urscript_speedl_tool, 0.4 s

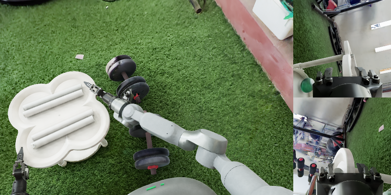R -288 932 532, -77 17 61, 29 95 11, 58. L -530 936 201, -21 13 97, 19 -97 17, 57. Camera 1245, 0 90 45, 100 0 0

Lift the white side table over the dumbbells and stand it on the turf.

speedl(in_tool([0.003, -0.002, -0.123, 0.00, 0.00, 0.00]), a=5) # right
rq_move(102) # right
speedl(in_tool([0.000, 0.001, -0.124, 0.00, 0.00, 0.00]), a=5) # left
rq_move(101) # left
